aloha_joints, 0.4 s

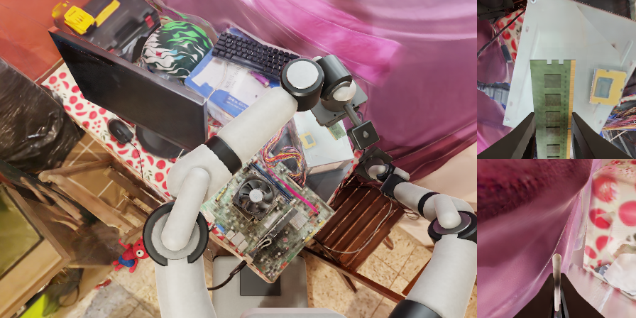R joints -71 36 -121 -64 -115 3 -21, 508 -326 131, 73 -8 -68, -54 53 -65, 4. L joints -106 16 -69 -70 21 -14 -89, 441 -92 539, -1 -12 -99, -48 87 -10, 26. Camera 138 97 1198, 30 1 -95, 1 -100 -1
[-1.850, 0.278, -1.208, -1.223, 0.368, -0.250, -1.550, 0.29, -1.247, 0.622, -2.113, -1.110, -2.006, 0.046, -0.366, 0.05]

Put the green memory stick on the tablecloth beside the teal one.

[-1.850, 0.616, -1.265, -1.377, 0.441, -0.413, -1.560, 0.20, -1.452, 0.771, -2.050, -1.410, -1.968, -0.170, -0.440, 0.00]
